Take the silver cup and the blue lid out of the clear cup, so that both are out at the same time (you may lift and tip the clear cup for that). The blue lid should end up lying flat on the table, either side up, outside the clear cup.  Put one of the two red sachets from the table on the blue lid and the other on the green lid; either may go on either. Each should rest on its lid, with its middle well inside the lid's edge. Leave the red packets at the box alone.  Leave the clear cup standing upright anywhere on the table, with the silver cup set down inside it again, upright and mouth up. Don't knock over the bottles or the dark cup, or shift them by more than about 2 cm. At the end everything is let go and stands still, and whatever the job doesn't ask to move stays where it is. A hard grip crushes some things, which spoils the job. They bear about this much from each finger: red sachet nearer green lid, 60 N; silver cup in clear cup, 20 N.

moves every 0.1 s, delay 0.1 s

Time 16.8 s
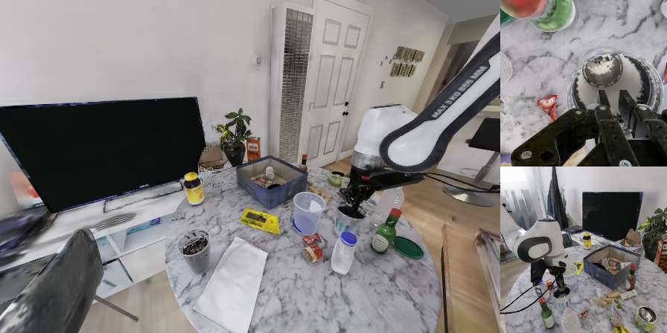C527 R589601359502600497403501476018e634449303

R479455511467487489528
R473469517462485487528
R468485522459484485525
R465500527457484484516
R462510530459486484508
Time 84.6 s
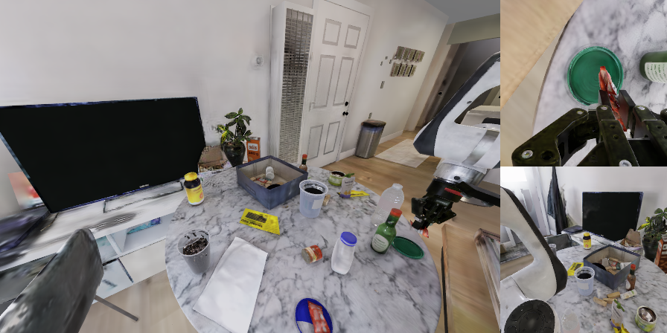C527 R639613346464591480407466515016e644449309

hold
hold
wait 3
R499505500
R496510499
R491521496
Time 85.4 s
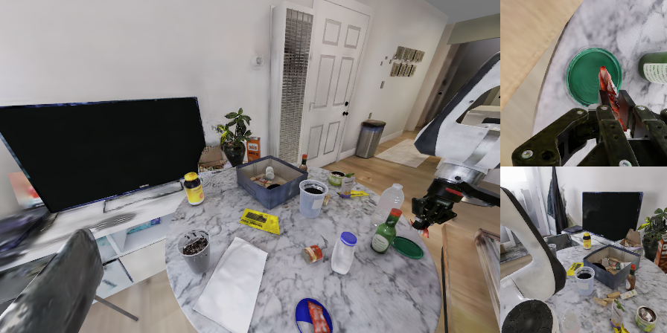C527 R639613345463591481407466516016e644449309

R488533493
R490540490499497499490
R493543490499496497490
R496538494499496497490
R498532497499497498490
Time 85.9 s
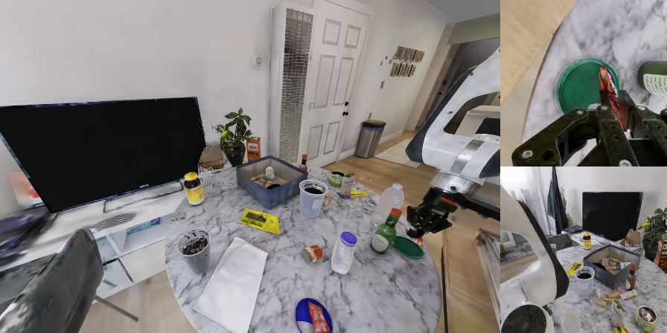C527 R634621341463591481408465517016e636453316

R500524501500497499490
R500517503
R499512504501498501521
R498510504501498501522
R498509504500498501522
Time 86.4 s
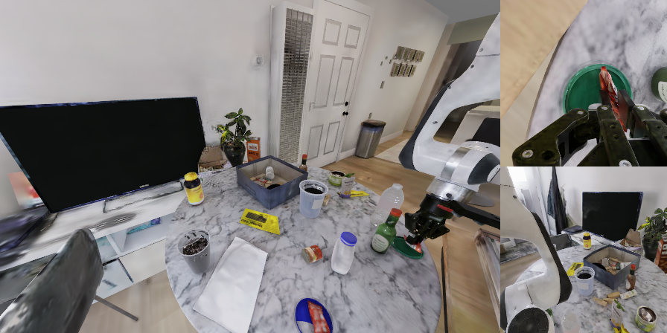C527 R634625340464591481407467516019e631457321

R498509504500499501514
R499509503500499501505
R499507501
R500504500
hold
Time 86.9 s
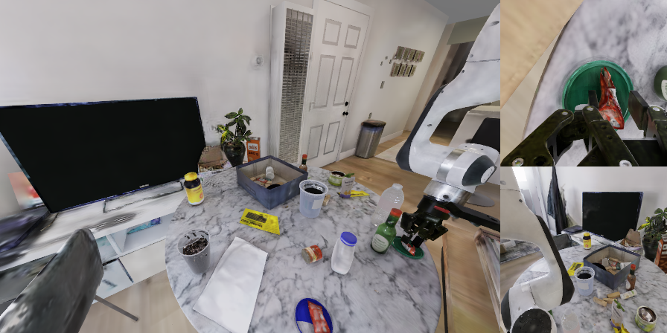C527 R634627341465591480407467514037e629459323

hold
R499498501
R499498500
R499498500
R499498500
R499498500
R499498500
R499498500
R499498500
R499498500
R499498500
R499498500
R499498499
R499498499
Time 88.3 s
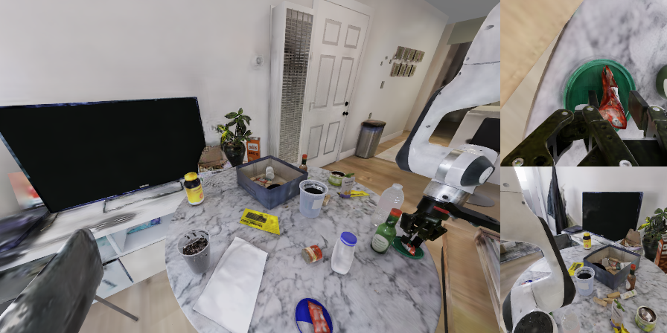C527 R634627342464591480407466515037e629460324

R500499498
R500499498
R500500497
R501500498
hold
hold
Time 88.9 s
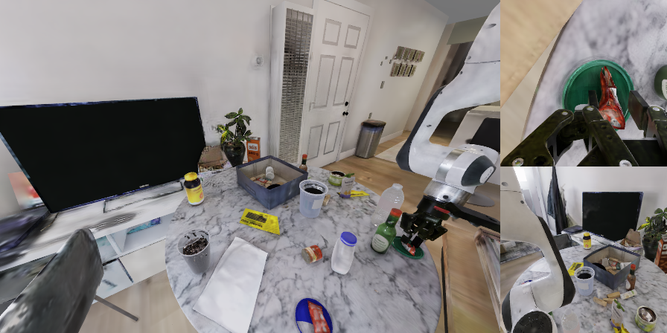C527 R634627341464591480407466515037e630459323

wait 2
R503494499
R506489498
R511476500
R516465503
R518456507
R516451509
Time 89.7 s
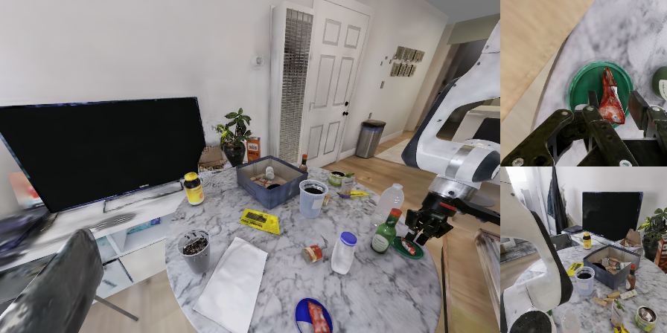C527 R637622341464591479407466514037e635455318

R513451509
R511453509
R510455509502502500540
R511456510502502500540
R509462510501502501540
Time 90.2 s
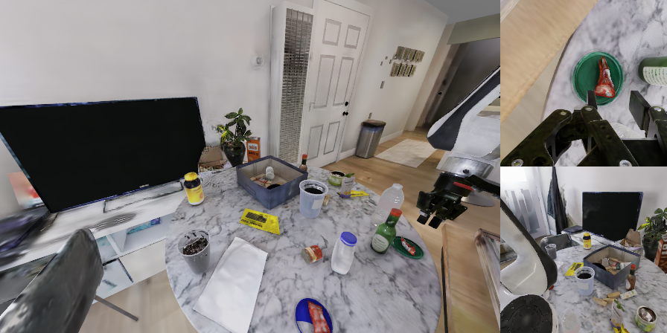C527 R643606345465591479406467513044e653446300

R507468509501503502540
R505480505500502501531
R504490501498501500522
R503496498497500499513
R503499497497500498500
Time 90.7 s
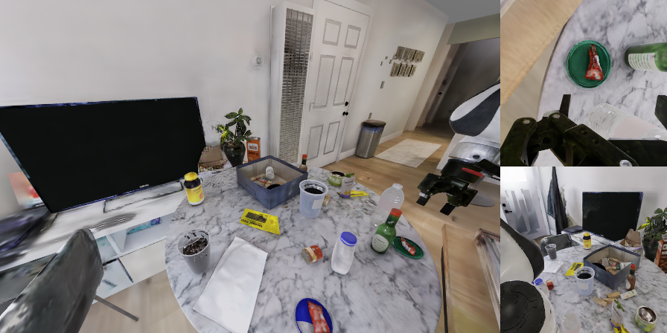C527 R645597349462591483408464513086e663444286

R504500497497500498500
R504500497497500498500
R503500498497500499500
R503500499
R503499501
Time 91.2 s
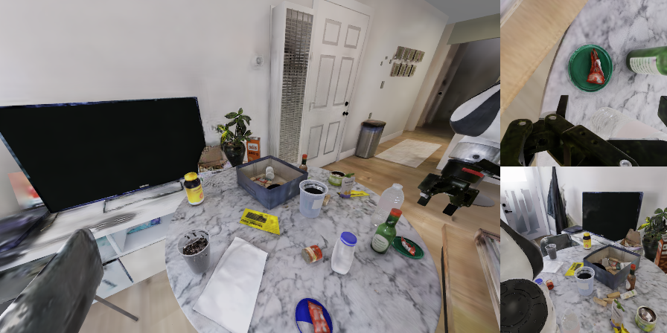C527 R645597347464591481407466514088e663444286

R502499503
R501499503
R501500502
hold
hold
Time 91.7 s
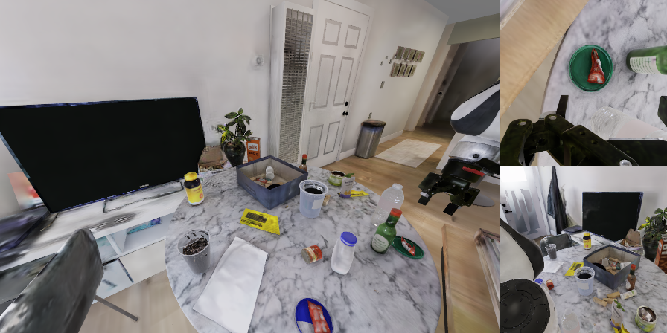C527 R646596348463591480407466515088e663444286

hold
hold
hold
hold
hold
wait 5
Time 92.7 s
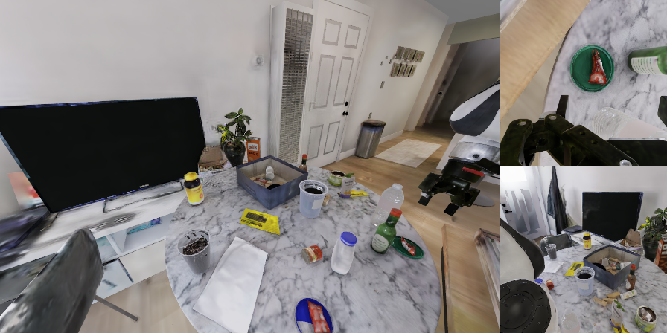C527 R646597348464591480407466515088e663444287

hold
hold
hold
hold
hold
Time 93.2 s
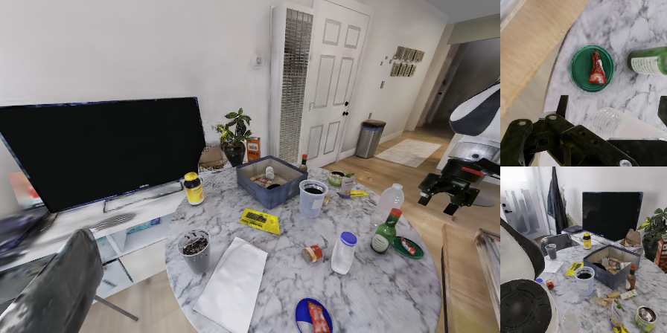C527 R646597348464591480407466515088e663444287

hold
hold
hold
hold
hold
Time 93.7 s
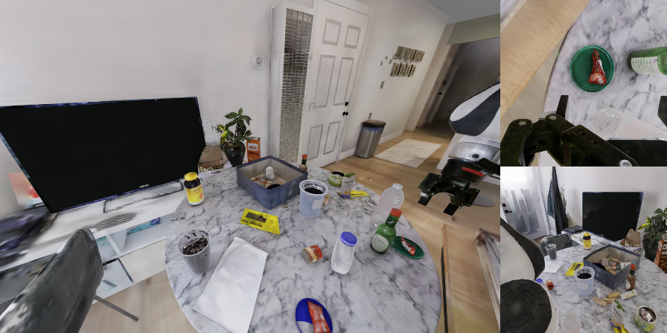C527 R646597348464591480407466515088e663444287

done
